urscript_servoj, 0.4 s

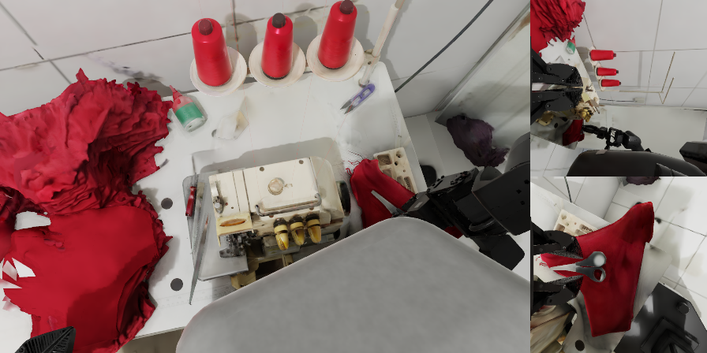R joints -108 -77 139 -132 75 -43 35, 258 -278 63, 15 9 -98, -53 85 0, 30. L joints 72 5 53 -135 49 -12 -79, 148 291 324, 64 -76 -9, -77 -64 0, 0. Camera 148 31 856, 29 -6 -95, -19 -98 0
servoj([-1.8875, -1.3421, 2.4287, -2.3077, 1.3095, -0.7554, 0.6104]) # right
rq_move(172) # right
servoj([1.2544, 0.0844, 0.9238, -2.3608, 0.8467, -0.2140, -1.3782]) # left
rq_move(255) # left

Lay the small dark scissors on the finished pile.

servoj([-1.8338, -1.3013, 2.4444, -2.2724, 1.3461, -0.6936, 0.5936]) # right
rq_move(183) # right
